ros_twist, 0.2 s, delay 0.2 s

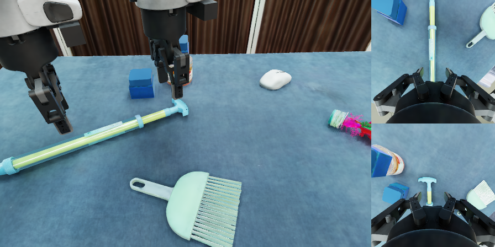R 506 45 98, 0 0 -100, -86 -50 0, 64. L 403 230 98, 0 -1 -100, -87 -50 0, 65. Camera 111 -12 348, 74 5 -67, 5 -100 -2

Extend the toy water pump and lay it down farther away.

right_twist: {linear: {x: 0.000, y: 0.000, z: 0.000}, angular: {x: 0.00, y: 0.00, z: 0.00}}
right_gripper: {position: 0.064}
left_twist: {linear: {x: 0.000, y: 0.000, z: 0.000}, angular: {x: 0.00, y: 0.00, z: 0.00}}
left_gripper: {position: 0.065}
